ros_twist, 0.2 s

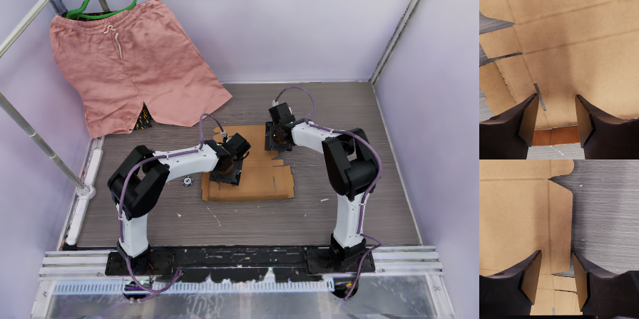R 408 -132 20, 49 12 -86, 2 -99 -13, 40. L 275 44 19, 34 -4 -94, -19 -98 -2, 49. Camera -170 -9 944, 50 0 -87, -1 -100 -1

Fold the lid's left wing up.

right_twist: {linear: {x: 0.001, y: -0.003, z: 0.001}, angular: {x: 0.00, y: 0.00, z: 0.00}}
right_gripper: {position: 0.040}
left_twist: {linear: {x: 0.000, y: 0.000, z: 0.000}, angular: {x: 0.00, y: 0.00, z: 0.00}}
left_gripper: {position: 0.050}
